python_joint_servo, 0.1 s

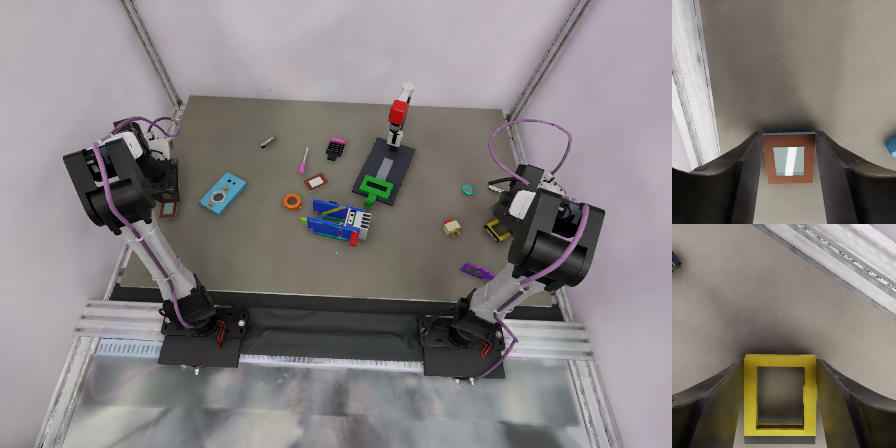R joints -22 93 44 -6 21 30, 306 -480 25, 34 -53 -78, -85 -52 -1, 56. L joints 29 115 79 -39 6 21, 349 490 20, 26 2 -97, 12 -99 1, 43. Camera -192 -1 869, 49 1 -87, 4 -100 2
right.servo_j([-0.391, 1.621, 0.765, -0.111, 0.371, 0.523])
right.gripper.move(0.056)
left.servo_j([0.498, 2.010, 1.379, -0.684, 0.106, 0.363])
left.gripper.move(0.043)

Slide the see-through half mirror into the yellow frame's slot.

right.servo_j([-0.314, 1.552, 0.873, -0.279, 0.282, 0.618])
right.gripper.move(0.043)
left.servo_j([0.447, 1.825, 1.320, -0.684, 0.172, 0.333])
left.gripper.move(0.030)
